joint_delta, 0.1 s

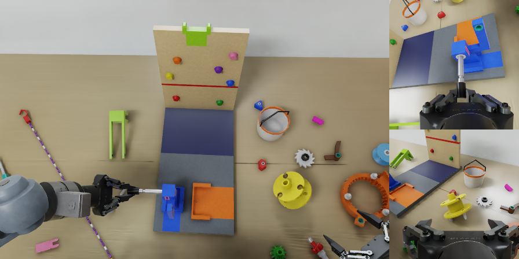R joints -121 56 76 125 33 -19 -44, 295 -336 138, 69 44 -58, 53 -85 -2, 103. L joints -7 -9 61 -123 -20 16 32, 379 162 104, 31 -51 -80, -93 3 -38, 18. Camera 152 1 913, 45 0 -90, 0 -100 0

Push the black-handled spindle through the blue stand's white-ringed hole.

L500491500496498509497482
